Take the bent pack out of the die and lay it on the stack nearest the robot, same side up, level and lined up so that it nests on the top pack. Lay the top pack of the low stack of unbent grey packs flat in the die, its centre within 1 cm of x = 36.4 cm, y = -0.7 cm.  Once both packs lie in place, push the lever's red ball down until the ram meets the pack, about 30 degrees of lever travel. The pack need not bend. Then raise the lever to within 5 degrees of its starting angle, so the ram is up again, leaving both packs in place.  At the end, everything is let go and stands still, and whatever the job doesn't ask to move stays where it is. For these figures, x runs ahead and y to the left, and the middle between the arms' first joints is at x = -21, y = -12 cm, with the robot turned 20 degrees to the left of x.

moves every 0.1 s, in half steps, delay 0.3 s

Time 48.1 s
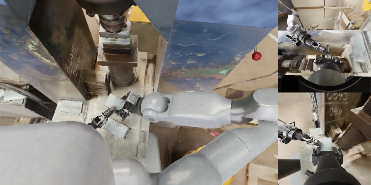C572 R480746316452585521541500591065e594643282 L476750317571503570496600499019e365700208

L501496502500500500489
L501496502500500500489
L501496502
L500496500
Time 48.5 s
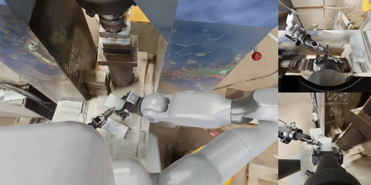C572 R480746316452585521541501591065e594643282 L476750317571504570496600499012e365700208

L500496500
L500496500
L500496500
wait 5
R503502500499500498518
R503502500499500498518
R501500502500500500515
R499500496498500501505
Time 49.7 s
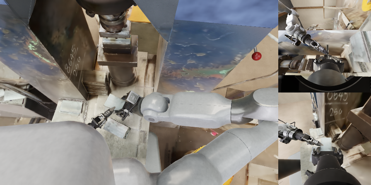C572 R480746316452585521540501591065e594643282 L476750317571504570496600498012e364700208

R499502496
R500502497
hold
R506490495
